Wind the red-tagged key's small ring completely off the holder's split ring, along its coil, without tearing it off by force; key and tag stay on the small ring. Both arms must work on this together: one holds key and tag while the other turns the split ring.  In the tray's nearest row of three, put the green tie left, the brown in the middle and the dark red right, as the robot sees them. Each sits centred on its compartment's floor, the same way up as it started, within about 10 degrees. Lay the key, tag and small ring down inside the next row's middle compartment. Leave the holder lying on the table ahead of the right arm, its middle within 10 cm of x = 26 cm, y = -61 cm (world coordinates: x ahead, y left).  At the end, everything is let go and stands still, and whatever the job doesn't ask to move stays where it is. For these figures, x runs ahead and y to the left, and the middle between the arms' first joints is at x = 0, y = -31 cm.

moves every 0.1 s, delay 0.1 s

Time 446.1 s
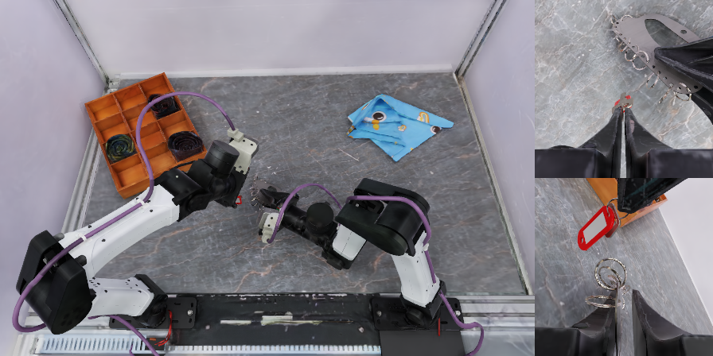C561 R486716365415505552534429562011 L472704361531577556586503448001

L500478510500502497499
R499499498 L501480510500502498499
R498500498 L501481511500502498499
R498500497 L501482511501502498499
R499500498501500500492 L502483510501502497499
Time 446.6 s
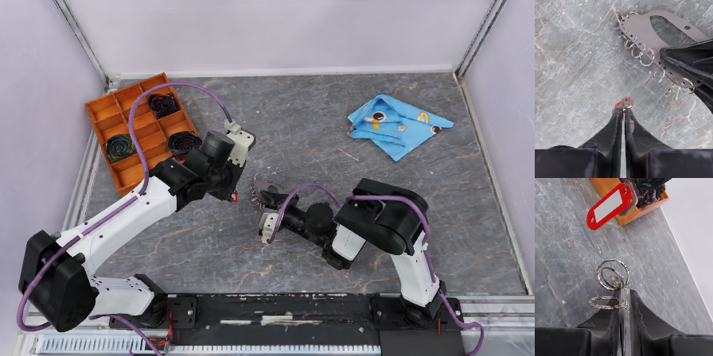C561 R486716365415505552534429562009 L470701363530579553585503448001

R499498499501501501492 L503484508502502496499
R500497500 L505485508503502496499
R499501498 L505486508503502496499
L506485509503501496499
L506485509503501496499
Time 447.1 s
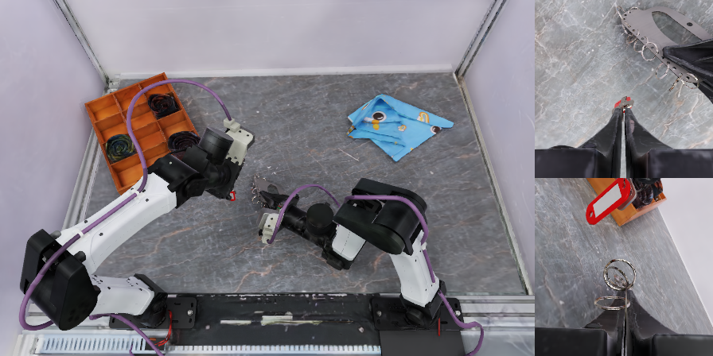C561 R487716365415504553534429561002 L470700363530580552585503447001

L505487508503501496499
L504492505502501497499
L502497503
L502497502
L502497502
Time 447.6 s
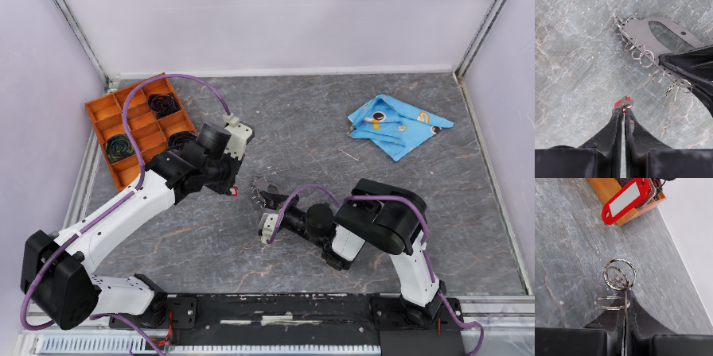C561 R487716365415504553535429561002 L471697365532579553584501446001

L502497502
L501498502
L501498502
L501498502
hold
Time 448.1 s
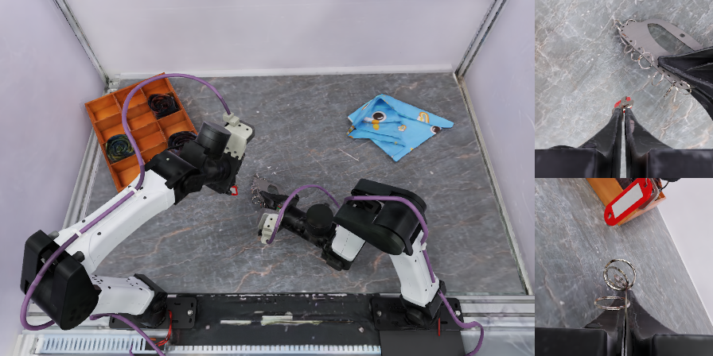C561 R487716365416504553535429561002 L471697365533578553584501446001

hold
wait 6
R508495500500502497499 L488498509
R515490500499504494499 L476496517
R523485500499507491499 L466494525
R519488503499507491499 L474497517
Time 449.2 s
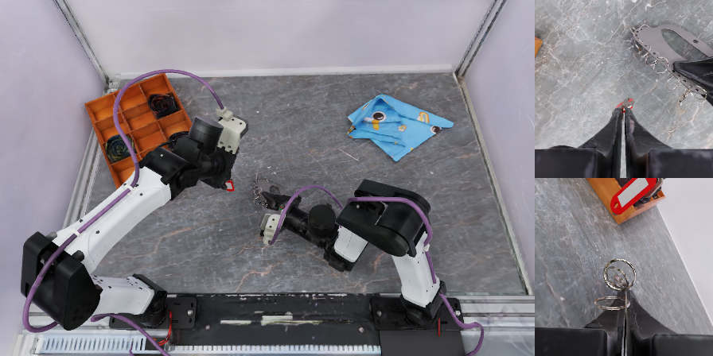C561 R488713364416502554536429560002 L466695369532577556586501449001

R523503505496508485499 L477499514498504501499
R527526505491509477499 L476501512497506501499
R534536504489511472499 L470500516496505501499
R529534504490509474499 L475501512496504501499
R532537505490510473499 L478503510496505501499
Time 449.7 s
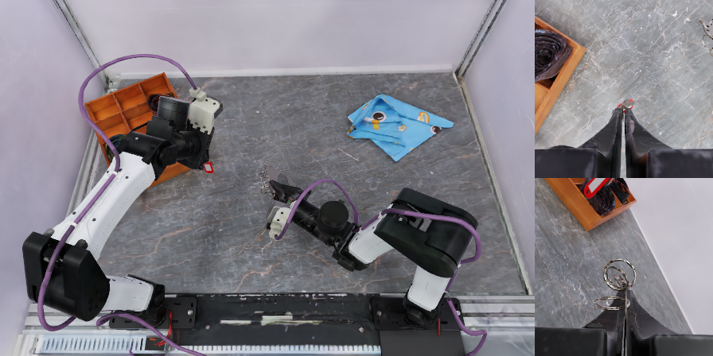C561 R494700364420498560543427554002 L453691380531575559587502452002

R535544506489512471499 L478504510495505500499
R541546507488514469499 L472504514495504500499
R551544508488517467499 L467504518494495500499
R558543509488519465499 L469506516492489500499
R565545509487520463499 L471508515491483499499
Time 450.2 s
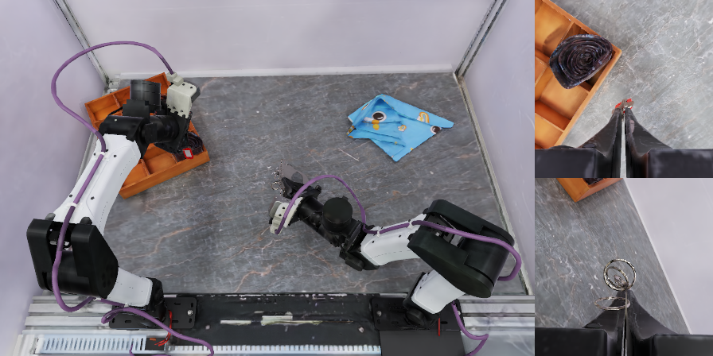C561 R502699366428509569540424551002 L441690389528576559589503455002

R568548508486521461499 L469509516490479499499
R555549504486516465499 L476510508491482499499
R556547502486515465499 L474510508491480499499
R558543501486516465499 L472511509490478499499
R565537503487518464499 L465510515490474500499
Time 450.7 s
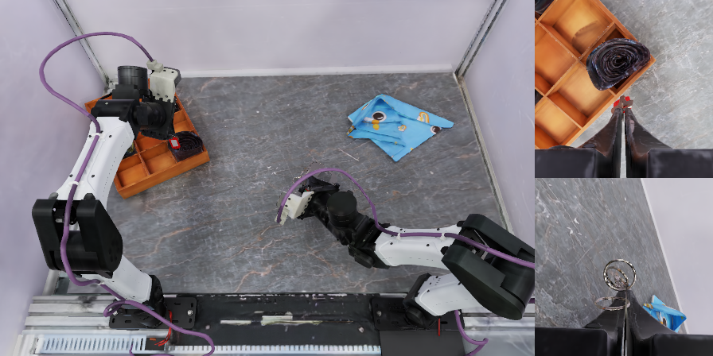C561 R516703369446525581534419548002 L431690397517578560596500472002

R569533503487520464499 L461512518490471500499
R570530503487520463499 L460513515489470500499
R570527502486520463499 L461513514489470499499
R568523501487520464499 L461512514489470499499
R568521499487520464499 L461512513489470499499
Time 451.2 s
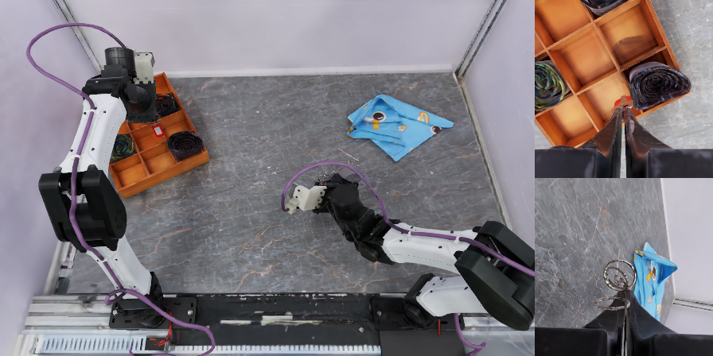C561 R534708373473539588525415546002 L418691408499582558600499503002

R565523496487517467499 L464515510489470499499
R564526494487515469499 L467518506488471499499
R560533490487510474499 L477530498489478499499
R555539486486506477499 L485538493491485500499
R544539483486503480499 L492535488492491500499
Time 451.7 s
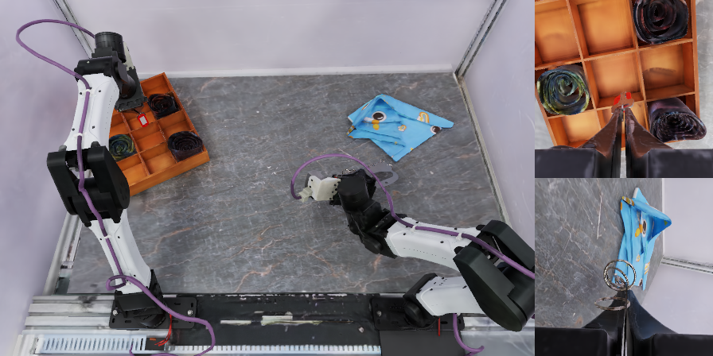C561 R551710376496543590519412543002 L406694417484585550595499532002

R534536484486501483499 L496527489494494500499
R526533485488499486499 L496515493497496500499
R526534485487499487499 L496512494497496500499
R523532485487499487499 L497512493496496500499
R518529485487499488499 L497512492496496500499
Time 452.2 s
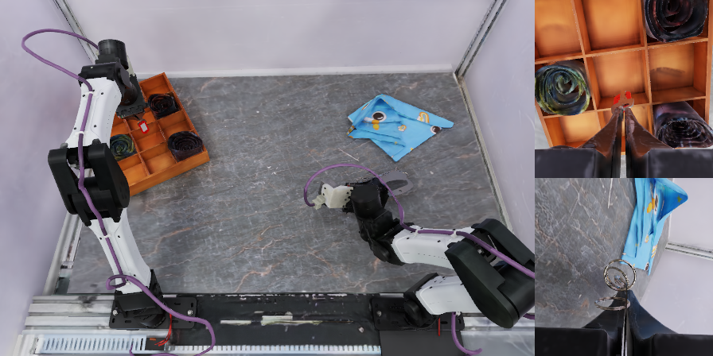C561 R559717374502544590516411543002 L405699416483586548594500535002

R514528484487498488499 L498512492496497500499
R514530482486499488499 L498512492496497500499
R514531480486499487499 L498509494497498500499
R513531480486499487499 L499504496
R514531479486500487499 L499502498
